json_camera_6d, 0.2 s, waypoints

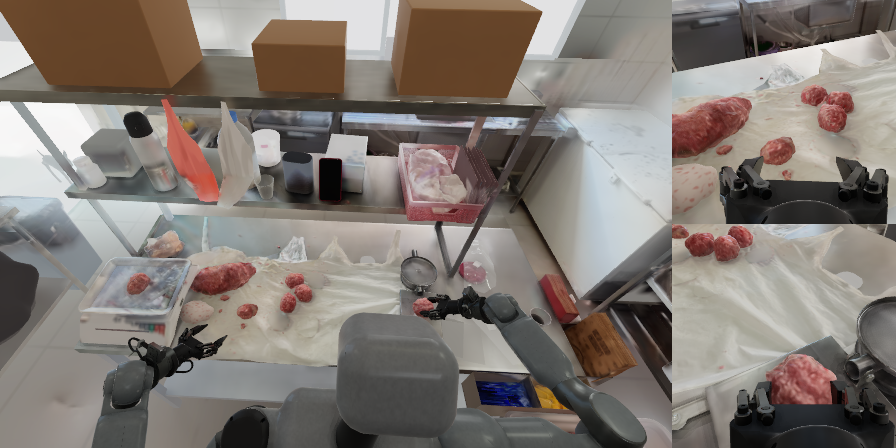R 337 326 1181, -62 20 76, 54 -59 60, 59. L -394 351 984, 36 -13 92, 90 33 -30, 83. Camera 1145, 1 -70 -72
{"right": {"position": [0.337, 0.326, 1.181], "rotation": [-0.571, -0.780, -0.254, 0.542, -0.591, 0.597], "gripper": 0.059}, "left": {"position": [-0.394, 0.351, 0.984], "rotation": [0.264, -0.935, -0.238, 0.897, 0.329, -0.297], "gripper": 0.083}}

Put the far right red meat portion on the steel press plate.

{"right": {"position": [0.338, 0.329, 1.185], "rotation": [-0.572, -0.779, -0.257, 0.540, -0.594, 0.597], "gripper": 0.050}, "left": {"position": [-0.394, 0.351, 0.984], "rotation": [0.264, -0.935, -0.237, 0.897, 0.328, -0.297], "gripper": 0.084}}
